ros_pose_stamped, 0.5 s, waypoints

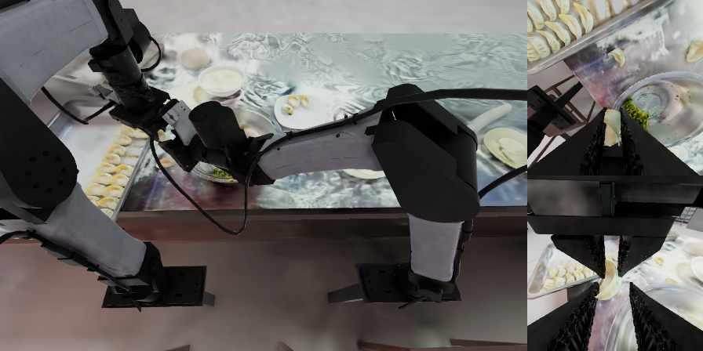R 288 258 162, 47 84 -27, 87 -48 0, 42. L 299 286 169, -1 1 -100, 88 -48 -1, 19. Camera -59 51 541, 54 -2 -84, -2 -100 1
right_pose: {position: {x: 0.2879, y: 0.2582, z: 0.1622}, orientation: {x: -0.688, y: -0.404, z: -0.519, w: 0.307}}
right_gripper: {position: 0.0424}
left_pose: {position: {x: 0.2989, y: 0.2864, z: 0.1688}, orientation: {x: -0.860, y: -0.511, z: 0.002, w: 0.004}}
left_gripper: {position: 0.0193}

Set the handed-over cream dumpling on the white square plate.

right_pose: {position: {x: 0.2855, y: 0.2599, z: 0.1632}, orientation: {x: -0.686, y: -0.409, z: -0.518, w: 0.306}}
right_gripper: {position: 0.0429}
left_pose: {position: {x: 0.2989, y: 0.2864, z: 0.1688}, orientation: {x: -0.860, y: -0.510, z: 0.002, w: 0.004}}
left_gripper: {position: 0.0186}
